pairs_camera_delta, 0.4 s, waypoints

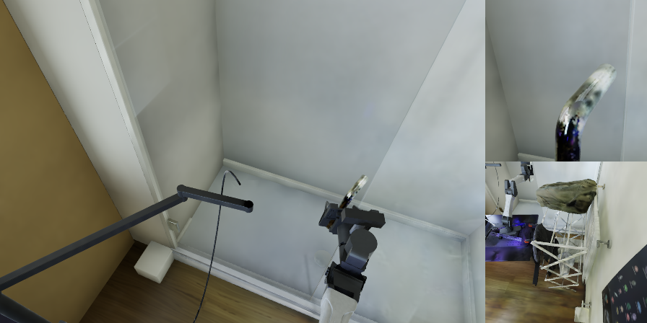R 275 130 888, 12 -75 65, 99 15 -1, 74. Camera 1010, 1 -66 -76

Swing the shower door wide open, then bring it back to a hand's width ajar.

position x=+1 y=+7 z=+9 rotation rx=-1.5 ry=+0.0 rz=+0.9 grip=-11
